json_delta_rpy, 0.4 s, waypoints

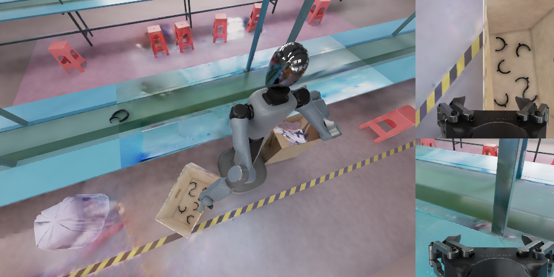R 309 -450 125, 78 30 -56, 38 -92 3, 103. L -371 553 -154, -6 7 -100, 78 62 0, 89. Camera -431 550 1150, 44 -15 -89, -33 -95 0

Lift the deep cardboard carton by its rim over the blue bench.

{"left": {"position": {"x": -3.2, "y": -9.2, "z": -92.0}, "rotation": {"roll": 0.0, "pitch": -0.2, "yaw": 0.3}, "grip": 0.75}}
